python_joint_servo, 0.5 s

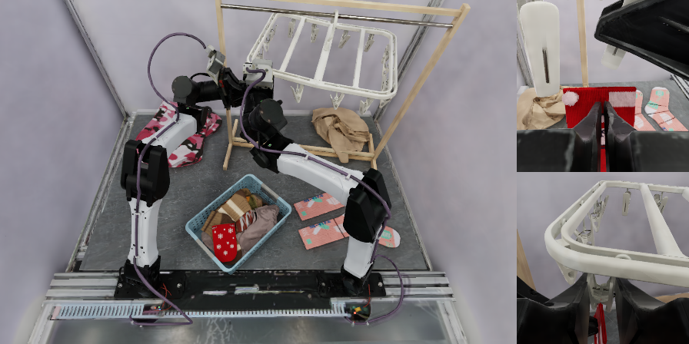R joints 49 104 93 43 54 -27, 431 -27 441, 95 -14 30, -15 -99 1, 21. L joints -17 125 107 62 71 -43, 444 -9 371, -6 -97 23, -100 6 2, 1. Camera -193 1 891, 57 -2 -82, -1 -100 2
right.servo_j([0.857, 1.822, 1.626, 0.742, 0.943, -0.475])
right.gripper.move(0.021)
left.servo_j([-0.297, 2.182, 1.865, 1.086, 1.243, -0.752])
left.gripper.move(0.001)

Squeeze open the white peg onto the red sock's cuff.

right.servo_j([0.857, 1.727, 1.604, 0.462, 0.888, -0.302])
right.gripper.move(0.016)
left.servo_j([-0.298, 2.133, 1.790, 1.111, 1.241, -0.744])
